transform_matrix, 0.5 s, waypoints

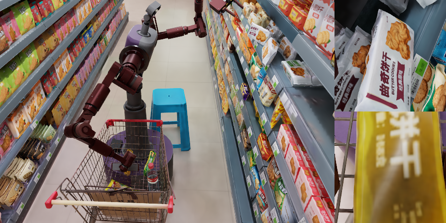R 17 -393 -434, -15 72 -68, 99 13 -8, 54. L 644 129 420, 73 -56 -40, -67 -46 -58, 62. Base. Head -8 34. Camera 429 -1716 921, -9 82 -56, 99 11 0
right matrix: -0.032 0.987 -0.154 0.017 0.682 0.135 0.719 -0.393 0.731 -0.082 -0.677 -0.434; gripper: 0.054
left matrix: -0.142 -0.667 0.731 0.644 -0.691 -0.462 -0.556 0.129 0.709 -0.584 -0.395 0.420; gripper: 0.062
base: 0.000 0.000 0.000
head: -0.139 0.593

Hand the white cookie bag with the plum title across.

right matrix: -0.032 0.987 -0.155 0.017 0.681 0.135 0.720 -0.394 0.732 -0.082 -0.677 -0.435
left matrix: -0.042 -0.761 0.648 0.676 -0.560 -0.519 -0.645 0.130 0.827 -0.390 -0.404 0.391; gripper: 0.092
